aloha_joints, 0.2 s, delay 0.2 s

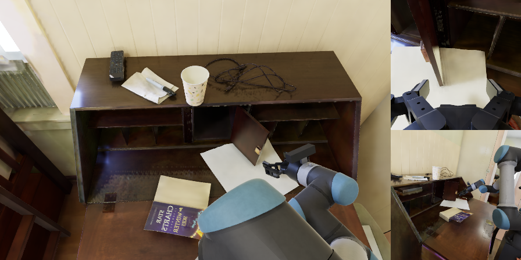R joints -235 -61 111 -152 -41 -74, 597 -304 83, 69 31 -65, 41 -91 -1, 85. Camera 149 -4 877, 59 -1 -80, -2 -100 0
[-4.110, -1.060, 1.939, -2.660, -0.722, -1.288, 1.00]

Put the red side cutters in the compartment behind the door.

[-4.305, -0.962, 1.761, -2.301, -0.672, -1.657, 1.00]
